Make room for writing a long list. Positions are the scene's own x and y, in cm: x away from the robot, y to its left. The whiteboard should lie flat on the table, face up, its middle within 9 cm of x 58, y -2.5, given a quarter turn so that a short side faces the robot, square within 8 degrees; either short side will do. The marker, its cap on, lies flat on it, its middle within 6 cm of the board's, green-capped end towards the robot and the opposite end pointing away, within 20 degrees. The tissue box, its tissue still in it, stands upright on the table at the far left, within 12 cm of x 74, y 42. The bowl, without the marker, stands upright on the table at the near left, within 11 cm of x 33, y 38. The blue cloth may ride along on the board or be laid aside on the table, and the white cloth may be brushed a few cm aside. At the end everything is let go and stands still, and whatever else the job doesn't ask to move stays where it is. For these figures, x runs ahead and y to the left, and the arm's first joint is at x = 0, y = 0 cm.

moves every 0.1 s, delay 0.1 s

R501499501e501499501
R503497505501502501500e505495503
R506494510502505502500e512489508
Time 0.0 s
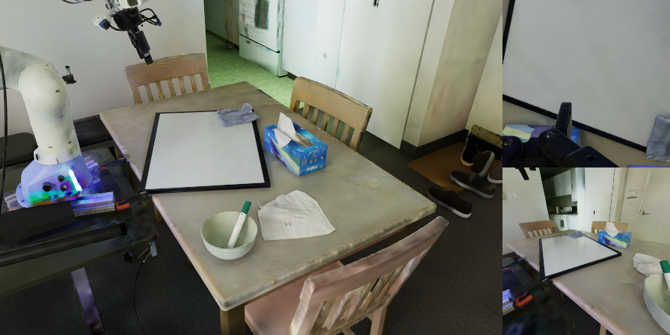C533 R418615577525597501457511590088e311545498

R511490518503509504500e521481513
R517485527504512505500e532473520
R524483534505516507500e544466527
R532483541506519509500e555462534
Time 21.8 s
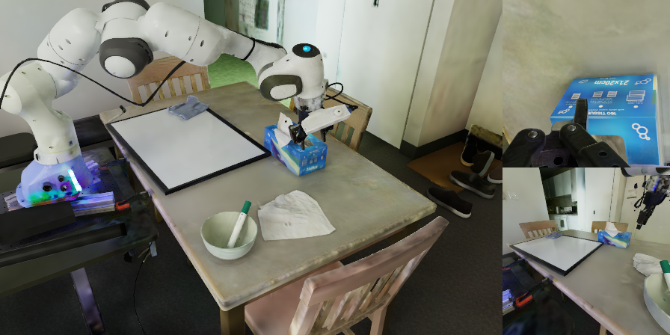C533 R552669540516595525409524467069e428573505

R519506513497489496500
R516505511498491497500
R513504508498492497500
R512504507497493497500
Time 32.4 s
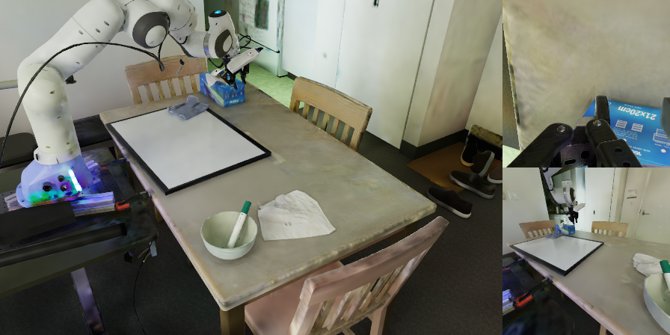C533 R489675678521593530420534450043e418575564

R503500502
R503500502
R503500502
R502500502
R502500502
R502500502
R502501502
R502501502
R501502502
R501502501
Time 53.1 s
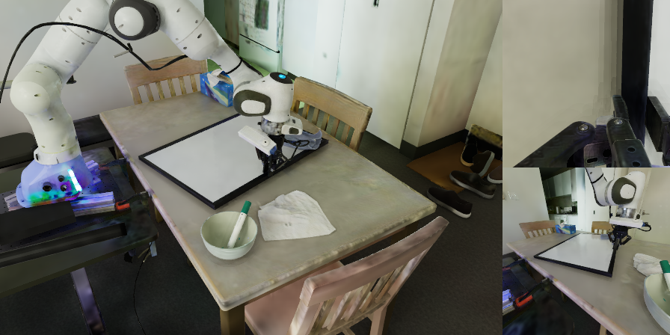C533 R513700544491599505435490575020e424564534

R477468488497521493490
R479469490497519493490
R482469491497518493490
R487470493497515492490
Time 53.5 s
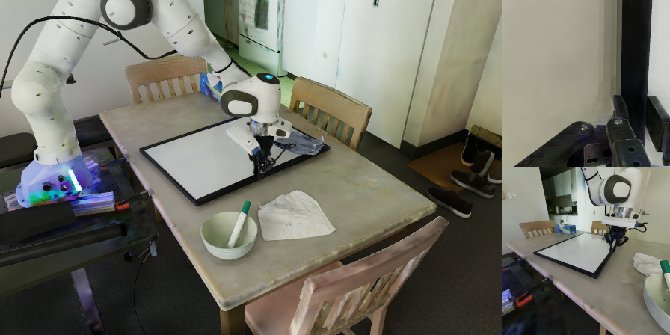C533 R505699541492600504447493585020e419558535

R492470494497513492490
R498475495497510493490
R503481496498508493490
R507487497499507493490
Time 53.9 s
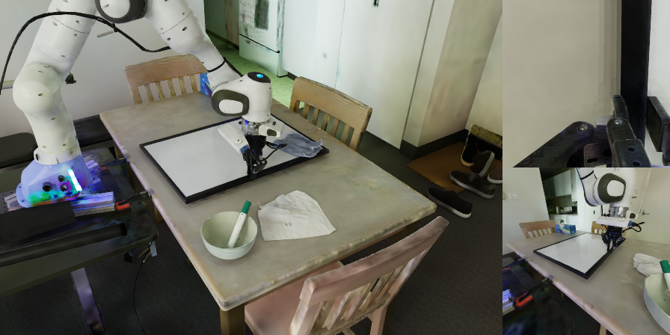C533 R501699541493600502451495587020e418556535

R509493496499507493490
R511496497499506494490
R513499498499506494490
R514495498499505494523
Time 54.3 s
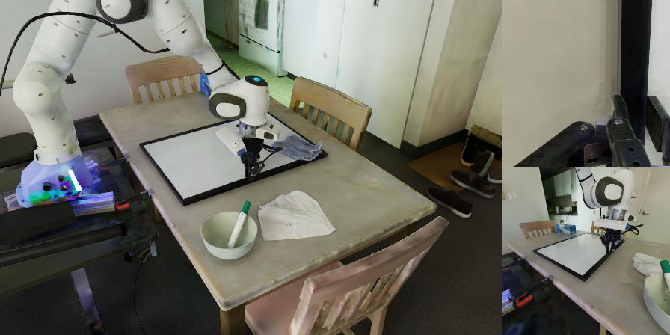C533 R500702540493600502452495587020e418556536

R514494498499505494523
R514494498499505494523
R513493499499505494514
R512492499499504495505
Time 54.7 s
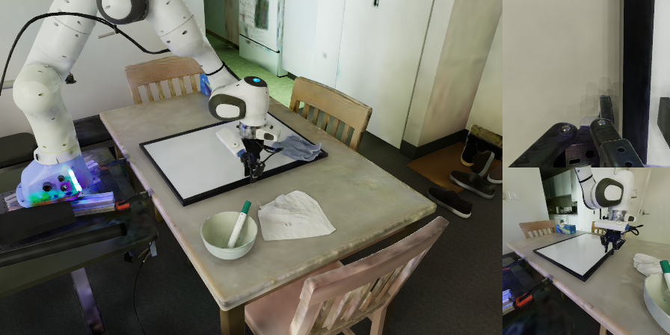C533 R501703540495600502453496588043e418557536

R510492499499503496500
R506493499499502497500
R503493499
R501494500
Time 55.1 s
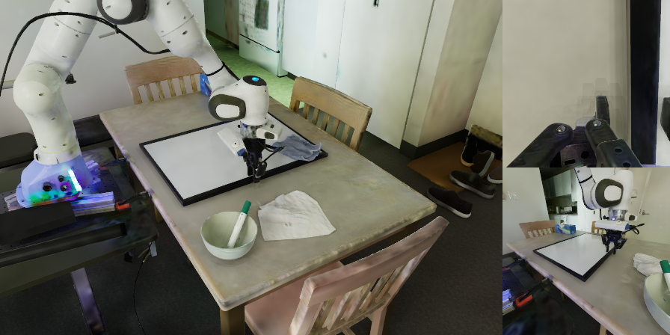C533 R504702540499600501456498590043e418557536

R499495500
R498496500
R498497499
R497486499
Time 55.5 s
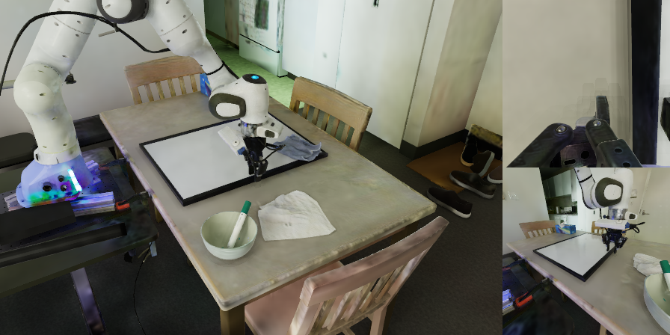C533 R504700540500600501456499590043e417556536

R496475499
R495454500
R493437500
R492428500
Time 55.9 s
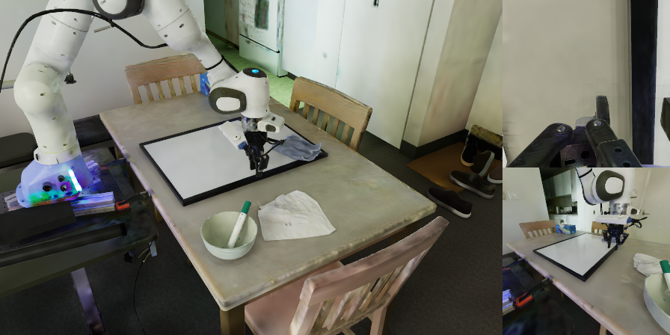C533 R506691540501600502456499590043e413552536

R490426499
R489449497
R489473496
R490494496498499503500
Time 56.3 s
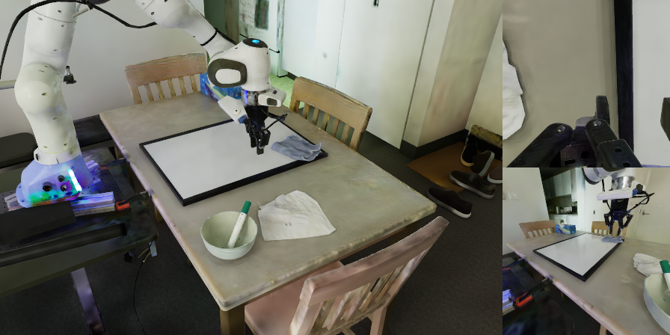C533 R506672541502600503457498590043e405544534

R491505496498499503500
R494507496498499503500
R497504497
R501502498
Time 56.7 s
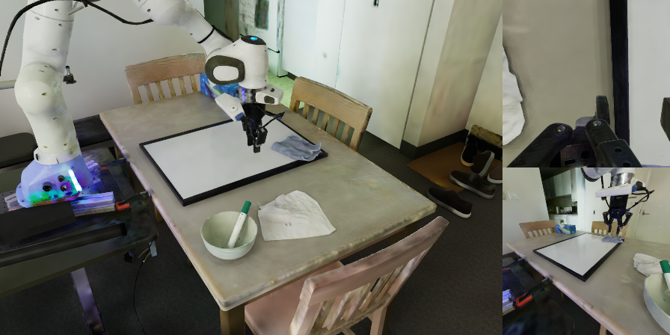C533 R503673540499600502456498590043e403543533

R503501499
R503500500
R504500500
R504500500
R504500500
R503500500
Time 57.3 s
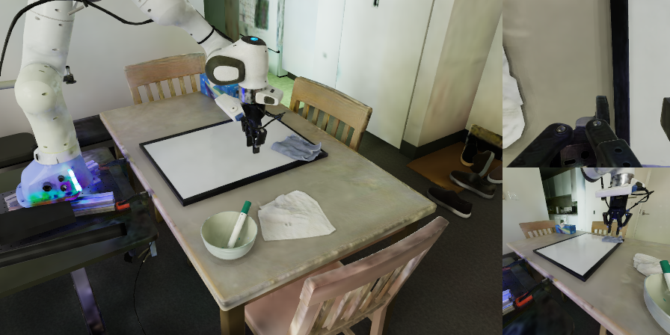C533 R503673540499600502456498590043e404543533

R502500500
hold
hold
hold
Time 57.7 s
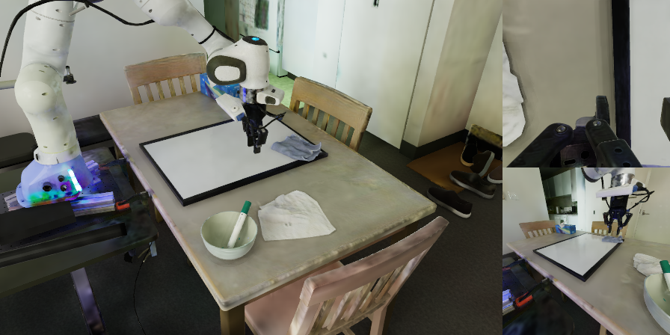C533 R504673540499600502456498590043e404543533

hold
R500500499e500500499
R502500495500504500500e501500499
R504500489500509501500e503502498
R506500481500515501500e505503496
R509500473500521502500e508505495
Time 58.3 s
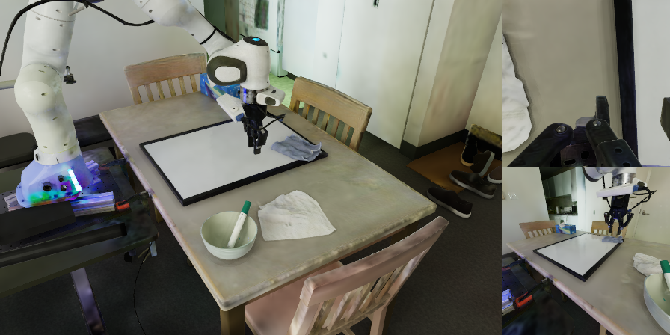C533 R504673537498600501463498593043e405544533

R511501466500527503500e511507494
R513501461500532504500e513509493
R514501457500537504500e515511492
R515501453500541504500e517513491
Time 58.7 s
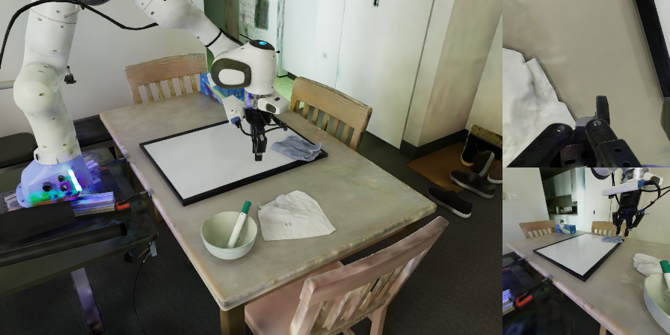C533 R507673523494600501498499600043e408546530

R515502450500544504500e518514490
R514501447500546504500e519515488
R513501445499549504500e519517487
R511500444499550505500e519518486
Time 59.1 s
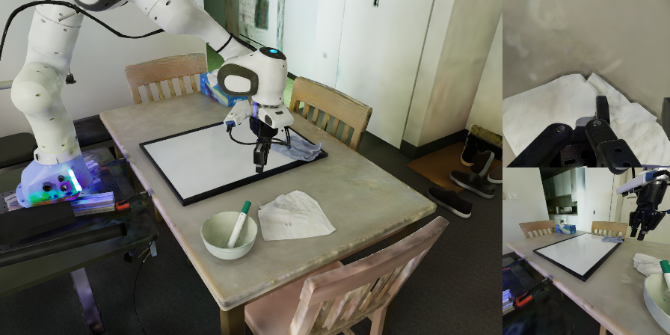C533 R510672504491600502544503590043e412549525

R510500443499551505500e519518485
R509499443498551505500e519519485
R507499443497551505500e518520484
R505499444497551505500e517520484
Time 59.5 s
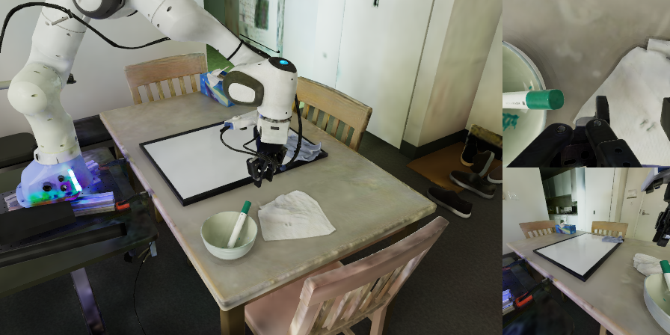C533 R510671484486599504583509555043e417554520

R504498447497549504500e516520484
R502498449497548504500e515520484
R501497452497545504500e514519484
R500497456497543504500e513519484
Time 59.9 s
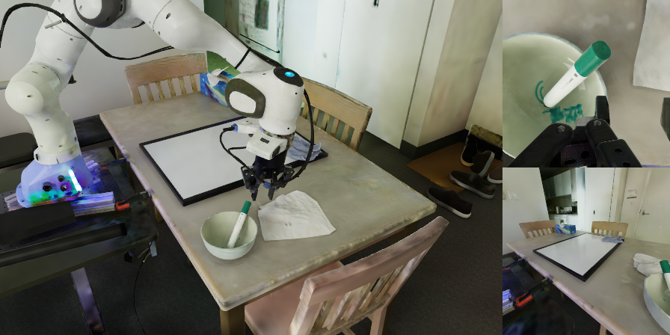C533 R508670468484599506598515514043e420558515

R500497460497540504500e512518484
R500498465497536504500e510517485
R500498470497532503500e509516487
R501498475498527502500e508514489
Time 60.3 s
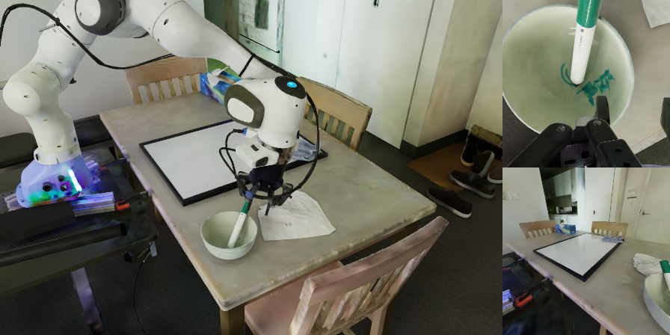C533 R505669454481598507594520471043e422562510

R502498481499523502500e507512491
R503499487500518501500e506510493
R504499494500512500500e504508496
R506500499501507499500e503505499
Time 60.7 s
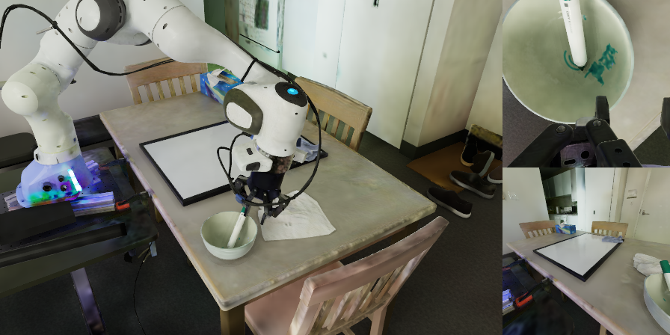C533 R504668448480598508587521456043e423564508

R506500503501504499500
R506500505502502499500
R506500505
R505500505
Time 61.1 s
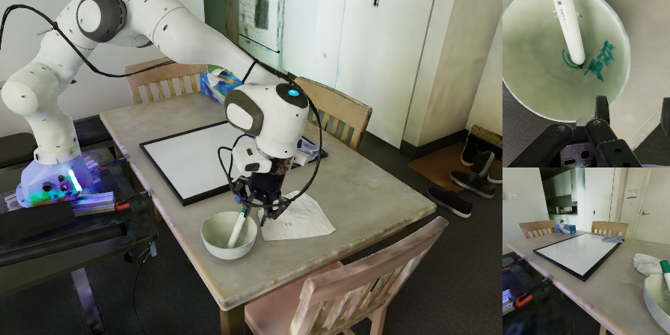C533 R504668448480598509586522453043e424565507

R504500503
R503500502
hold
hold
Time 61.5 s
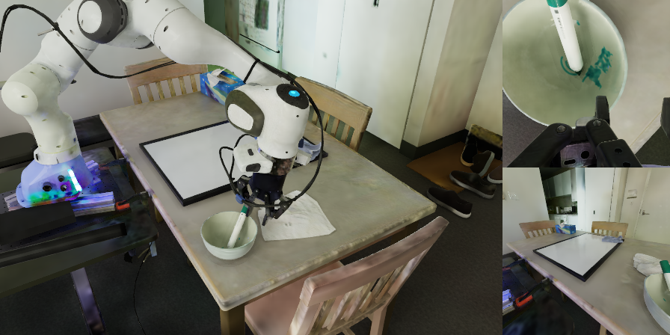C533 R506668449481598510585521453043e424565507

hold
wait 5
R496513501
R494527503
R492540504500498499500
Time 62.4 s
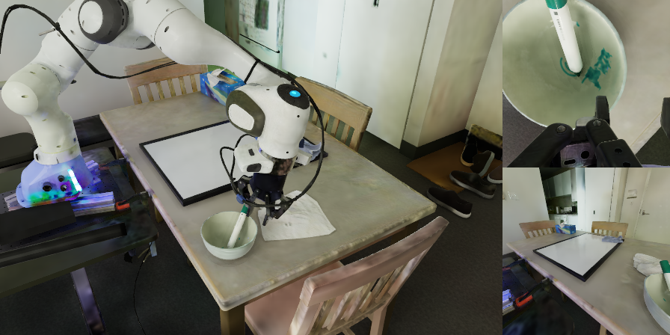C533 R505670449480598510586522453043e425566508

R492547504
R492544505
R494538505
R495531505
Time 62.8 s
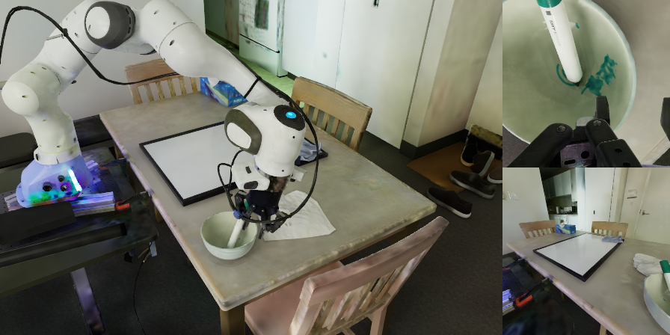C533 R503683450479597510586523454043e427570508

R497526505
R497524505
R497523505
R498516505
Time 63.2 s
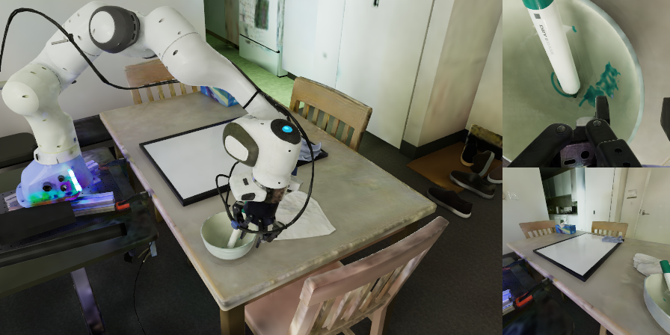C533 R501690450479597510586523454043e428572509

R499510504
R501505504500499497460
R502502503500500497460
R501502504500500497461
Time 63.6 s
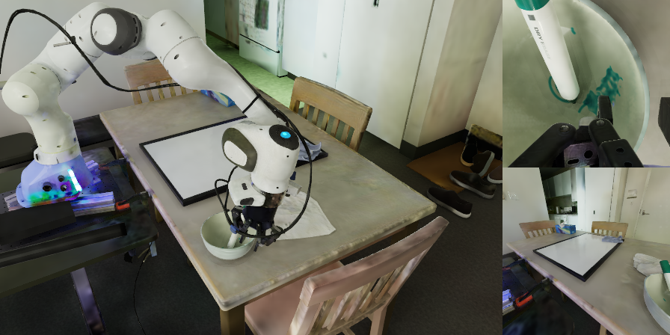C533 R501692450480597509586522454029e429573509

R500501504500500498471
R499500504501500499481
R498497503501500499490
R498497501501500499494
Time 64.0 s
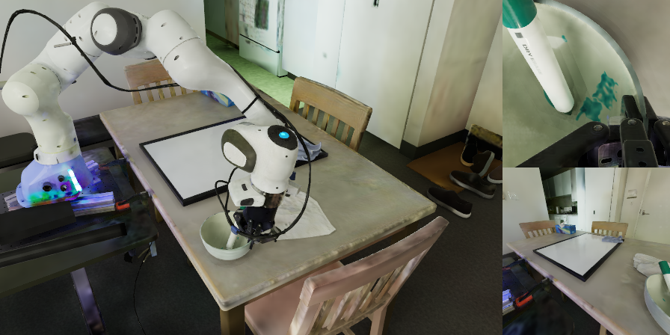C533 R502694451481598509587521455006e429572509

R498497500501500500494
R499497500501500500494
R500498499
R500498499
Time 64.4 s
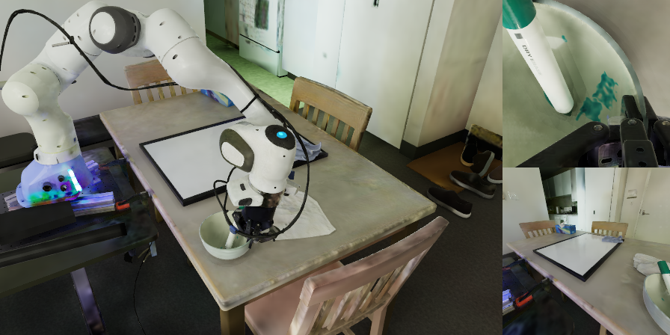C533 R501693452482598510587521455006e428571509

hold
hold
R498486502
R497472504
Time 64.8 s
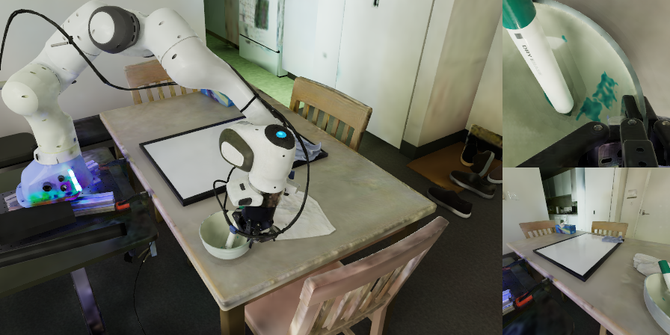C533 R502692452483598510587520455006e427569509

R490462516
R481456528
R473460537
R468466542499501503495
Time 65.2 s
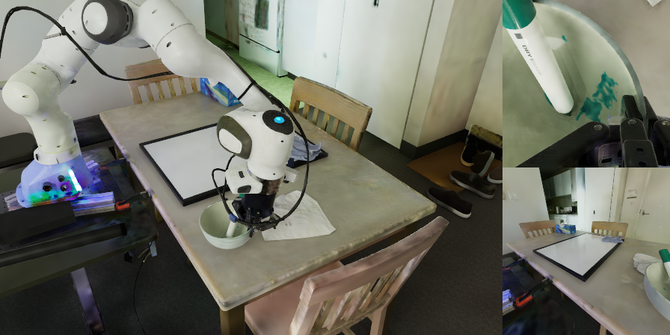C533 R500682457484598511588519456006e423563511

R469474536498502503495
R469478534497503503495
R472480529497503502495
R475482525496503501495
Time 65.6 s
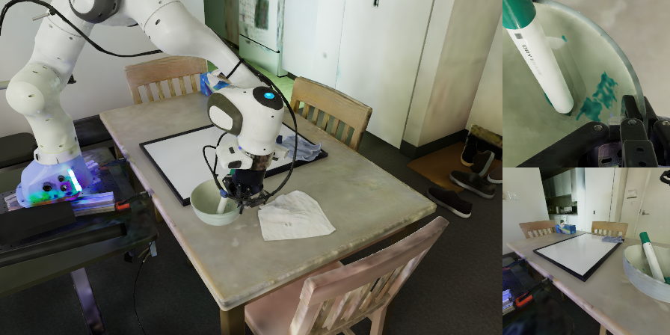C533 R493675469482598512588522458006e416553517

R479484520496503501495
R483486515496504500495
R486488511496504500495
R489489507496504500495
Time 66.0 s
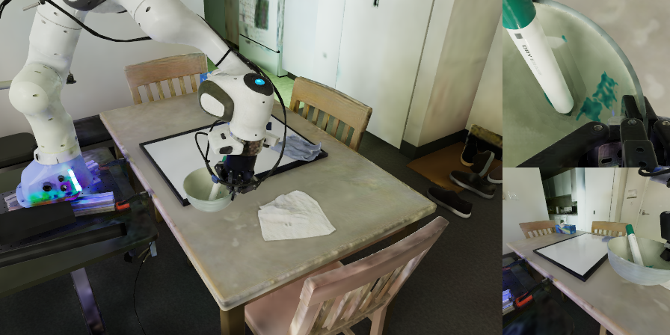C533 R488671477481597512588522458006e410547520

R491491504496504500495
R493492502496504500495
R494493501496503500495
R495493500496503501495
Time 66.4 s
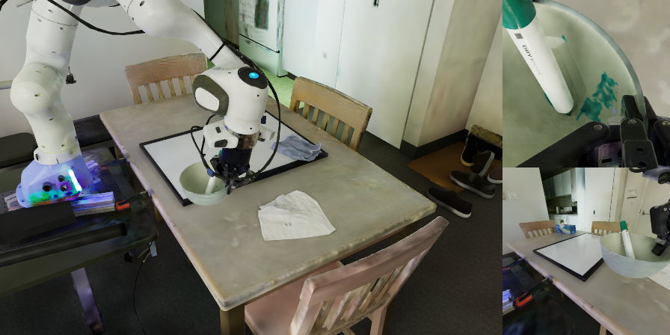C533 R486669480482597513588522458006e407544521

R495493500496504501495
R497494499495504500495
R498495497496504500495
R499496495496504500495
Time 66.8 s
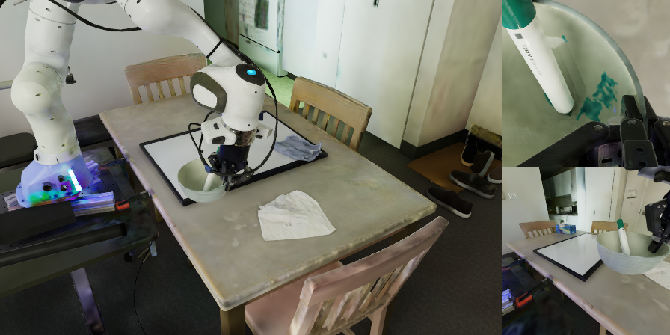C533 R485668482481597513588522458006e405543521

R500497493496504500495
R501497492496504501495
R501497492495503501495
R502498494496503500495
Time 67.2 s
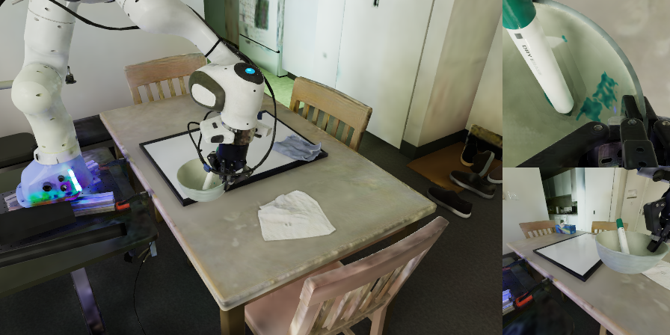C533 R484668481481598512587522456006e404542521

R502499497497502500495
R501500498
hold
hold
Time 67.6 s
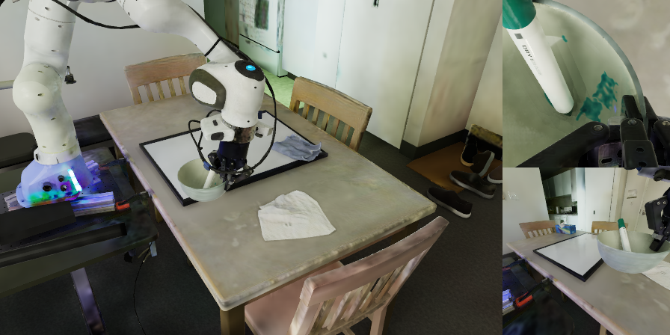C533 R485667480482598509586521454006e404542522

hold
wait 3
R503502508500497500495e502501502
R509503530500491501495e502502509
R517506564500481501495e502502519
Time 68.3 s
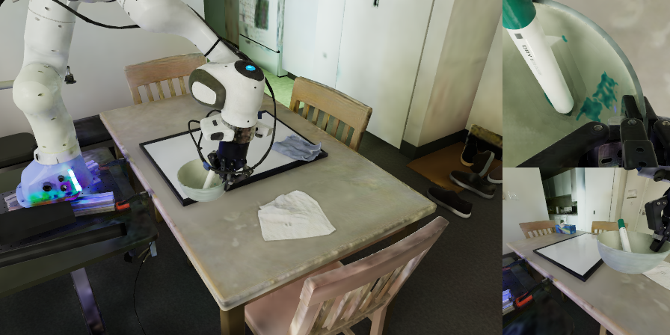C533 R485668483481598508588521457006e404542525

R522509606500469502495e501503532
R520512645500458502495e498504543
R513509613500467501495e498503534
R502509630500461501495e495504538
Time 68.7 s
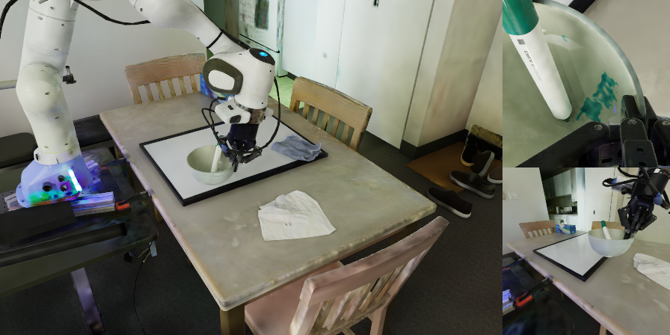C533 R490670518478598501597522486006e403543533

R486510648500453501495e489504543
R486508612501463501495e492504532
R467509641501455502495e485504541
R442509660501447502495e477504546
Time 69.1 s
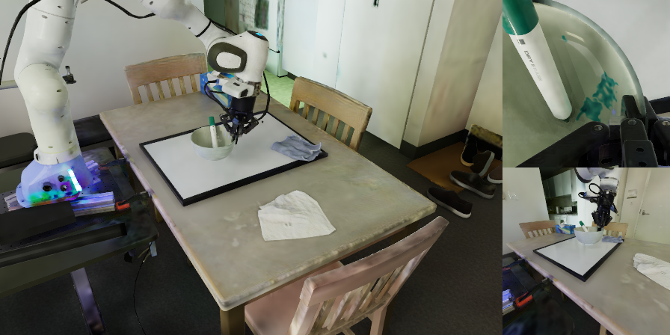C533 R483673565479597490592523531006e398543548

R452507621501458502495e483504534
R426507639501453501495e474504539
R401507643501447501495e467505540
R423505604501458501495e476504529
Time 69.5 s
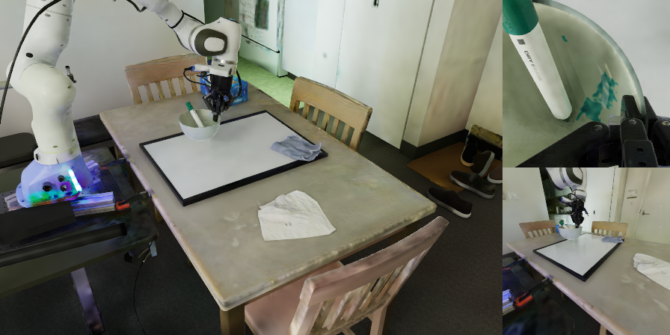C533 R462675605485597482570523567006e390544558

R398505609501454501495e468505531
R380504603501451501495e464505529
R411503573501462502495e474504521
R393502571501461502495e469505521
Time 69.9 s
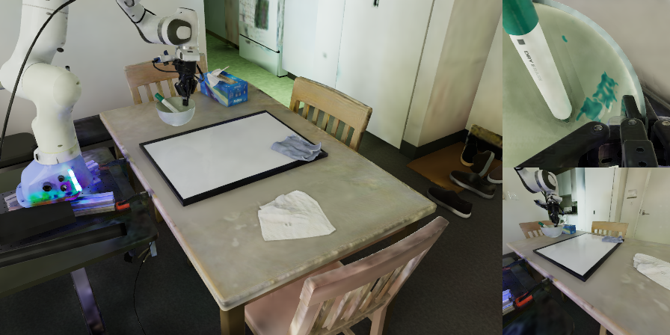C533 R421676640495598478528522593006e378544567

R390502560501460502495e468505519
R385502554501460502495e468505517
R395502543501465502495e471505514
R427502528500475502495e481505511
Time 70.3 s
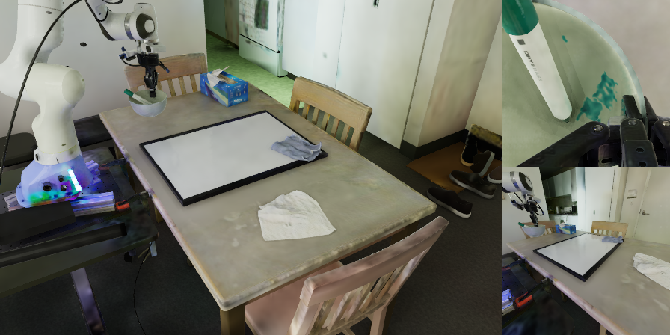C533 R389676655503598479496521598006e369544570

R467502515500485502495e492505508
R497502508499492502495
R510502505499496502495
R510503505499497502495
